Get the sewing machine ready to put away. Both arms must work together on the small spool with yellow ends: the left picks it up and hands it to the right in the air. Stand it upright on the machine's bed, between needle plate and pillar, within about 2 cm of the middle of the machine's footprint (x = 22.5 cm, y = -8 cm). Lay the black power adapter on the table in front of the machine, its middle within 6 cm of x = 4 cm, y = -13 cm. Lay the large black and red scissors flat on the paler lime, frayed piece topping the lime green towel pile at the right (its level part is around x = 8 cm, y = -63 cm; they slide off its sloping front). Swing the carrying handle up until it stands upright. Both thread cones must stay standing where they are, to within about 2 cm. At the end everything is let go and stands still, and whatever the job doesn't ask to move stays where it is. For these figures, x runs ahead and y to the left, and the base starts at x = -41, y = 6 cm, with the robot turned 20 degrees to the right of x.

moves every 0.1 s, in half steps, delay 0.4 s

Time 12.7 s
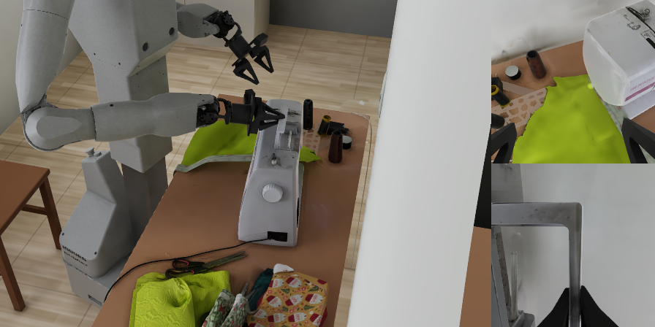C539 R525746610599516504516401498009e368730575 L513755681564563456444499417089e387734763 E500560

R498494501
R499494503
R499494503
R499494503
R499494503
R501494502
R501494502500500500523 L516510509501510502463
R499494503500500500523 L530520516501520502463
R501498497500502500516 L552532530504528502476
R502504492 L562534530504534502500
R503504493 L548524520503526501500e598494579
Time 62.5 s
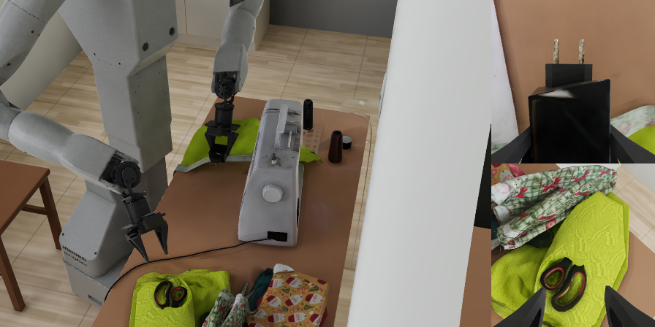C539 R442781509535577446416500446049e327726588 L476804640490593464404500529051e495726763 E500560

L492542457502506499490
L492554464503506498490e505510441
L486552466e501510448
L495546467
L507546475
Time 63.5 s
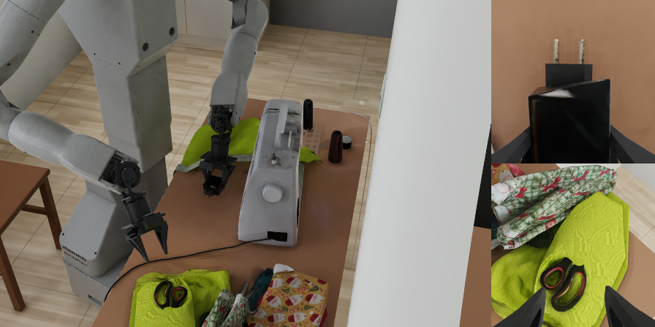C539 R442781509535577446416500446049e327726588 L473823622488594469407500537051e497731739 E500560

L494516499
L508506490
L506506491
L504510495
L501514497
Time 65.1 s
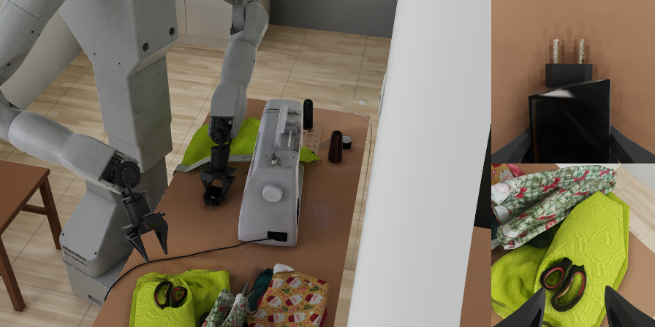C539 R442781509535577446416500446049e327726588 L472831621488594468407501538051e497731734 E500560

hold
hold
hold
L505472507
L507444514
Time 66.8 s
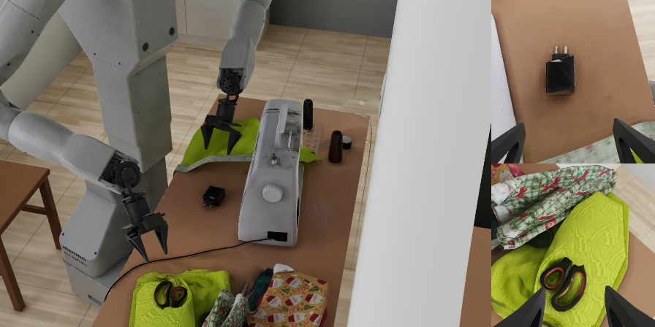C539 R442781509535577446416500446049e327726588 L474794640477578442408501538074e505713769 E500560

L495498496
hold
hold
hold
hold
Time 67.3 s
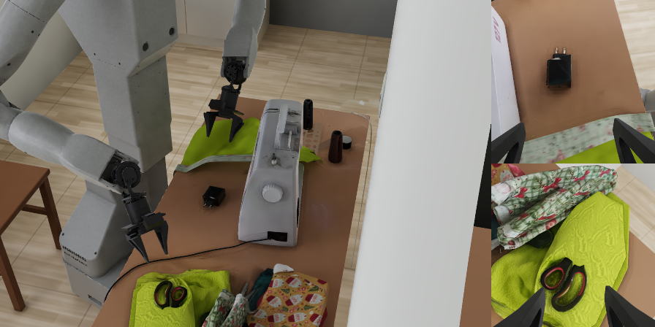C539 R442781509535577446416500446049e327726588 L475791646475575438407500537074e505707778 E500560

hold
hold
hold
hold
hold
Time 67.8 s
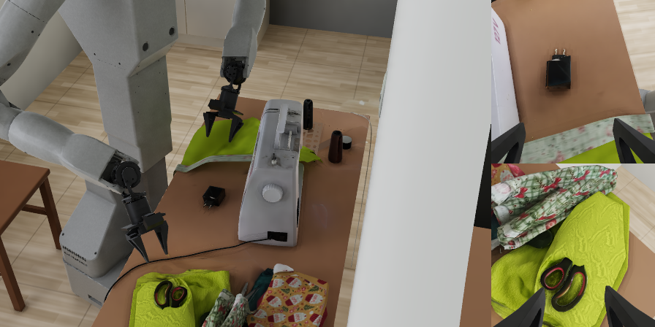C539 R442781509535577446416500446049e327726588 L475791646475575438407500537074e505708778 E500560

hold
hold
hold
hold
hold
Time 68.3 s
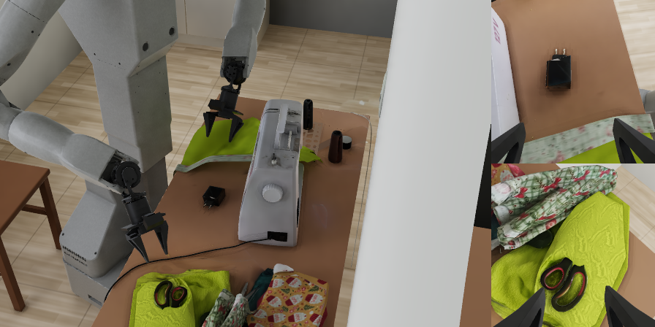C539 R442781509535577446416500446049e327726588 L475791646475575438407500537074e505708778 E500560

hold
hold
hold
hold
hold
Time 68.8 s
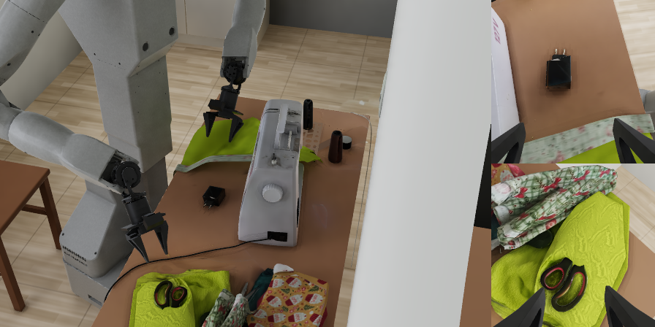C539 R442781509535577446416500446049e327726588 L475791646475575438407500537074e505708778 E500560

done
